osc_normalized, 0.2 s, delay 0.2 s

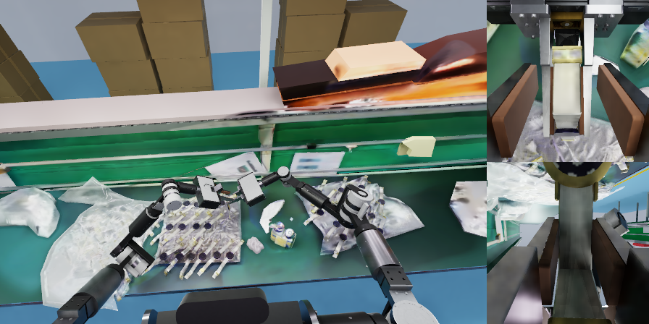R 575 6 198, -24 91 -34, -97 -26 0, 17. L 576 2 237, 20 -75 -63, -97 -26 0, 34. Camera -58 -39 1146, 68 -3 -73, -7 -100 -2

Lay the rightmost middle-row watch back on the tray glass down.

[0.000, 0.000, 0.000, 0.000, 0.000, 0.000, 0.71, -0.033, 0.146, 0.235, 0.000, 0.000, 0.000, 0.08]
